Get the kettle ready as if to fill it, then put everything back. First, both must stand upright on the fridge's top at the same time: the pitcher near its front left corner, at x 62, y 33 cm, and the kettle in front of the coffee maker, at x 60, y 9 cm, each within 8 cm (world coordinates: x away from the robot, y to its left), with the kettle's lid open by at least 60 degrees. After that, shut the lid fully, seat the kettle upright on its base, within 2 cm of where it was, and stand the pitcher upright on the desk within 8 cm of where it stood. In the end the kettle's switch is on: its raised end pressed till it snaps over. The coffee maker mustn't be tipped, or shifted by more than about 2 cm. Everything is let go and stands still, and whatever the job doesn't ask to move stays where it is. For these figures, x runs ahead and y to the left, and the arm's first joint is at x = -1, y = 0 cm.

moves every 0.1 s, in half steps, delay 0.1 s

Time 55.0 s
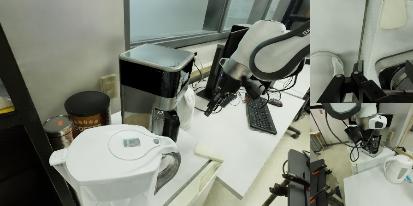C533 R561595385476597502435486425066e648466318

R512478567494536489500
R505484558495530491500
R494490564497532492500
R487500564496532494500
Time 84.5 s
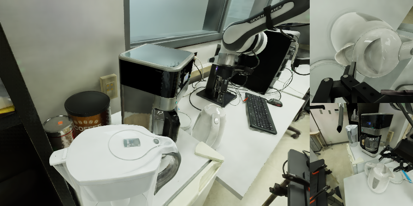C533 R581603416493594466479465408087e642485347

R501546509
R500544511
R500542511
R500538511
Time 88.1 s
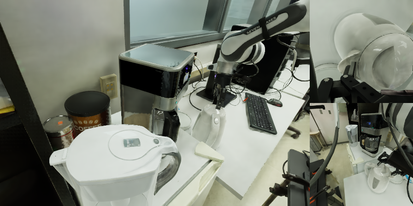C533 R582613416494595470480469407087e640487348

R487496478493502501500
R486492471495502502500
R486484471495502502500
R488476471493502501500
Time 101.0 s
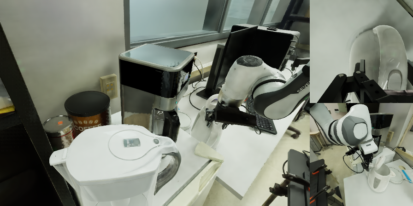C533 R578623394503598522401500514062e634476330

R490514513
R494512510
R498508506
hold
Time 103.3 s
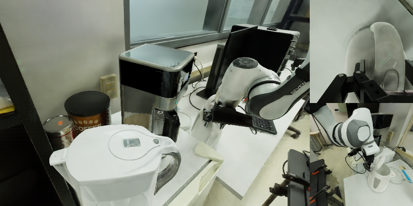C533 R576625396503597522401500514060e632477331

R501500498500500500460
R500500500500500500460
R497498501500500500461
R499500504500500500467
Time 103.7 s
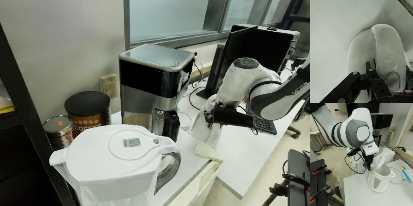C533 R577625396503598522401500514033e633477331

R499500504500500500467
R499500504500500500467
R499500504
R499500504
R499500504
R499500504
R499500504
R499500504
R499500504
R499500504
R499500504
R499500504
R499488504
R499476504
R499458504
R499440502
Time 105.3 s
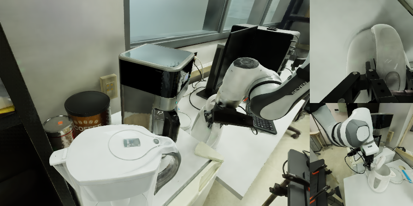C533 R577625396503598522401500514033e633477331

R499442502
R498448499
R499456497
R501462496
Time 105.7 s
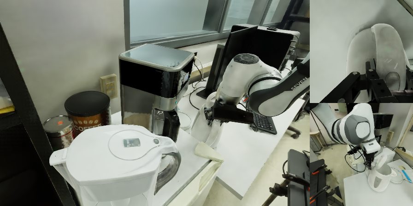C533 R576622396503598521401500515033e634476329

R501466496
R503470497
R503478497
R504488495
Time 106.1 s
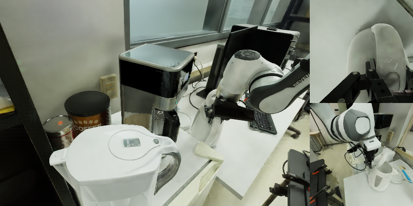C533 R576618397503598522401500514033e635474328

R504496495
R501502496
R500506500
R497504503
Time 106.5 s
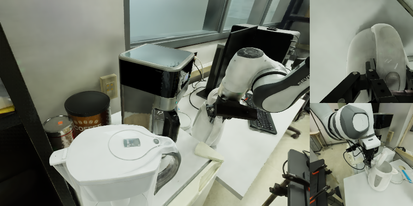C533 R577617396504598522401501514033e637473327

R496504505
R496502505
R496502505
R495474502
R496446500
R497408492
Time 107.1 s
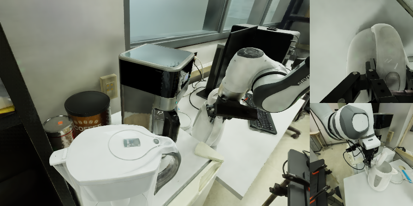C533 R577616395503598521401500514033e637472326

R501378486
R506362470503502497490
R511358457
R509368435501504496490
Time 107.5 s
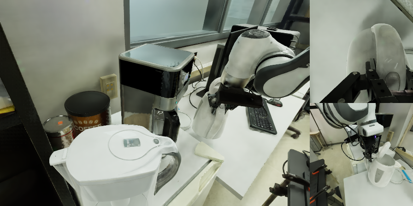C533 R575601394504598521401501515033e643468318

R506380421
R493408409501504498490
R484432405
R482454415
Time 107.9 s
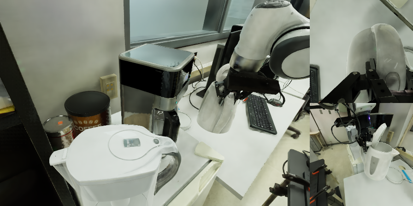C533 R575584384505598521401502516033e651463304

R474472419502506501490
R470480419504508501490
R467484426504508501490
R461486424504508501490
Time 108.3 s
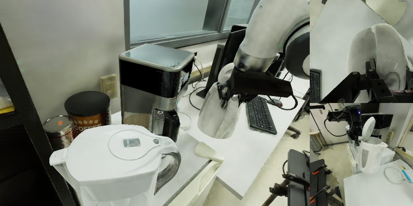C533 R571580371506598521401502516033e654462298

R455486424502508501490
R457486431502508501490
R449490432502508501490
R443490438504508501490
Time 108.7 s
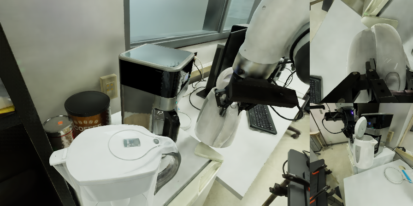C533 R564580357506598521402502517033e655461295

R439490443504508501490
R449490465502508501490
R450494474502508501490
R452500481500508500490
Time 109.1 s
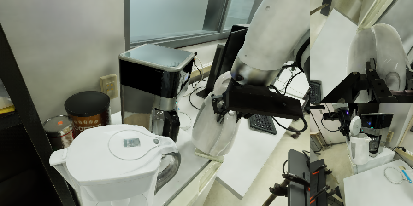C533 R559579349506597522402502518033e654462294

R452504481500506500490
R454506481
R457506485
R462502491501506498490
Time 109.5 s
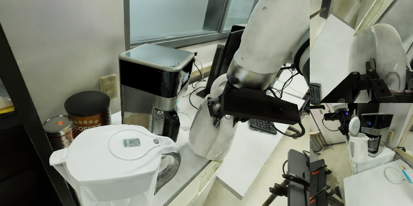C533 R556580346505598521402501519033e652462295

R467504496503506499490
R468506498503506499490
R470508499
R468510498
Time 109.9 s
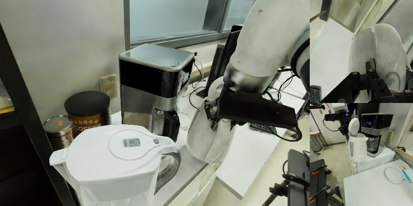C533 R554582343506598520402502520033e650462296

R470508501
R473504504
R474502507
R477498510
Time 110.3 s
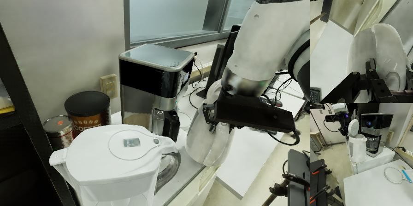C533 R553583342506598520402502520033e649462296

R477498510
R477498510
R480498507
R487500506
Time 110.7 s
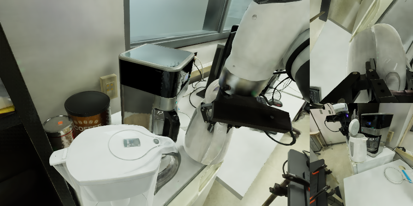C533 R551583343506598521402501521033e648463297

R494500504
hold
R504500501
R506498500
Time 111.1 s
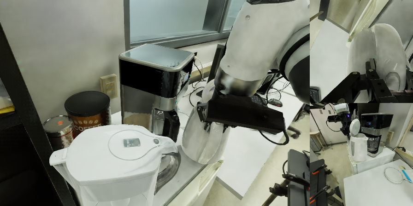C533 R549583344506597522402502522033e646463299

R504498500
R504498500
hold
R493500495501500498490
R484504491503502497490
R474506490504504495490
R466510488503504493490
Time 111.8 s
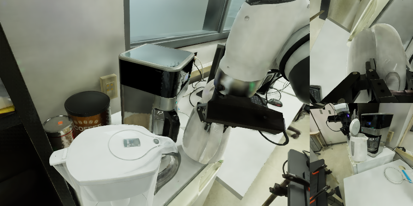C533 R549583343508597523403502522033e645463299

R460514486503504493490
R458518487501504492490
R458518487501504492490
R458518487501504492490
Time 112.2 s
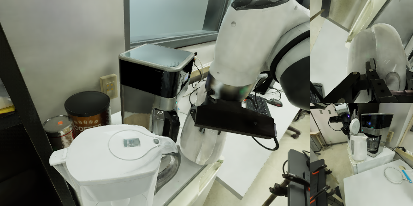C533 R545583341511596525403505524033e641465301

R459518490501504492490
R459520490504502491490
R462522491501502492490
R467522491501500492490
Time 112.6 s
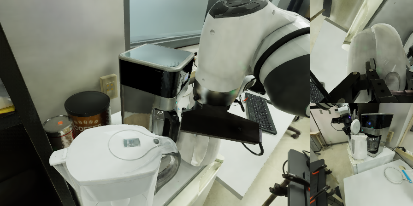C533 R539585340515595527404508526033e634467305

R475520492500500494490
R485520494
R491520494
R494520493
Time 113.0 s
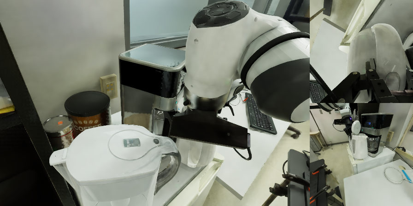C533 R537587340517595528404510527033e631469306

R496520494
R496522494
R496522494
R496520494
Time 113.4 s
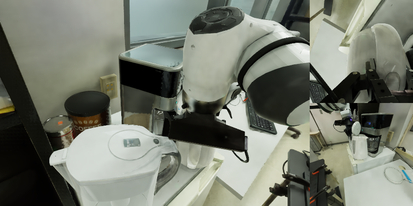C533 R537589340518594528404510527033e630470307

R496516494
R494512493
R494510493
R494510493
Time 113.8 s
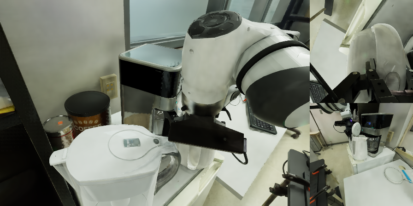C533 R537590340518594528404511527033e629470307

R494510493
R495510496
R495508496
R494504498
R496502499
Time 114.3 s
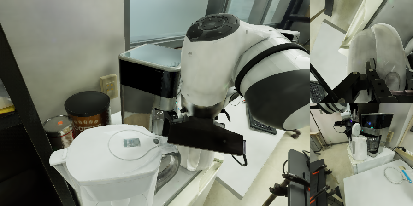C533 R537591339519594528404511526033e628470308

hold
hold
hold
hold
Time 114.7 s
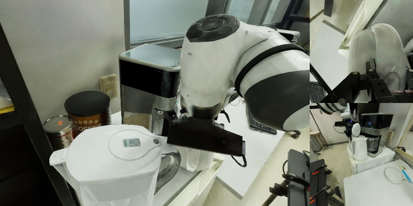C533 R536591339518594527404511526033e628471308

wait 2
R499502502
R497504503
R497504503
R499504502
R499504502
R499504502
R499504502
R499504502
R500504500
R500504500
R500504500
R500506500
R500510500
R500510500
R503510499
R503510499
R503510499
R503510499
R503510499
R503510499
R503510499
R503506499498500499535
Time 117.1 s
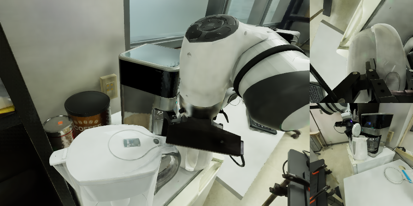C533 R536591340518594528404510526033e628471308

R503504499498500499535
R503502499498500499534
R503500499498500499526
R505502498498500499517
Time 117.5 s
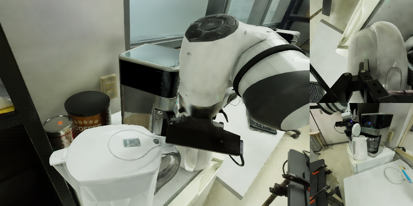C533 R535591340517594528404510526056e628471308

R506502496498500499507
R504492491
R501480486
R498458478496502500500
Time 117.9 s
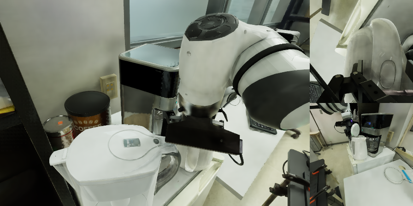C533 R535591340517594529404509526068e628471308

R500438468
R502412451493502501500
R505392439490502503500
R513414447491500501500
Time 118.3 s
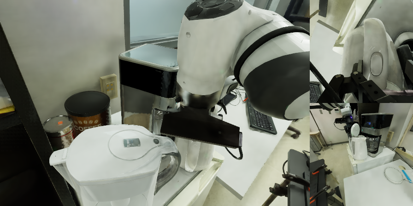C533 R530581338513595528404505527067e630469306

R520444461492498499500
R525476471493498495500
R526496478492498493500
R528504479492500493500
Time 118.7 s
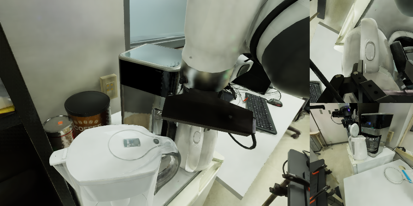C533 R529574335511595528404503527067e633467303

R526504478492500493500
R522502483495500496500
R516498487
R513496494
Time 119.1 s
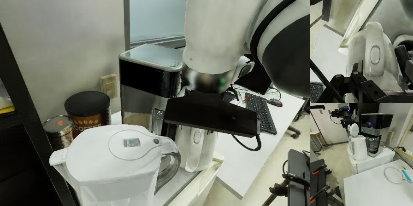C533 R532575333514596525404507527067e634467303

R509494499
R506496502
hold
hold
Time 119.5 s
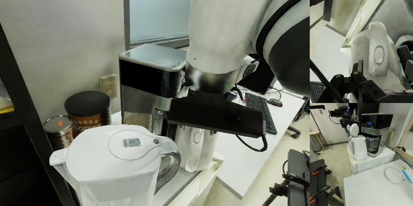C533 R533574333514596525404507527067e635467302

hold
R496502499
R496502499
R496502500
R496502500
R496502500
R496502500
R496502500
R496502500
R496502500
R496502500
R496502500
R501530503500500500494
R506554507502500501494
R508560507
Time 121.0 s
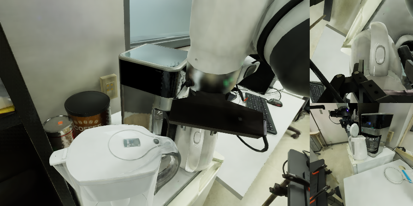C533 R533575332514596525404507526063e635467302

R508564512
R507556516
R507548516
R505540515
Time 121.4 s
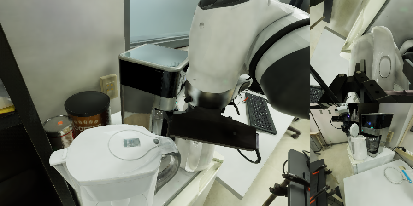C533 R535584334514596524404508526061e632468304

R504532512506500500500
R503522510506500500500
R501520509
R500518511
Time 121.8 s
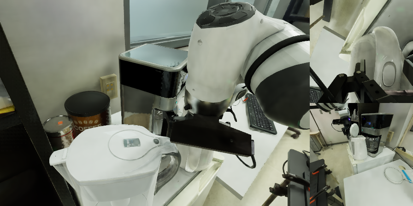C533 R536588335515596524404508526061e631469305

R499520513
R501522513
R502520512
R501516509
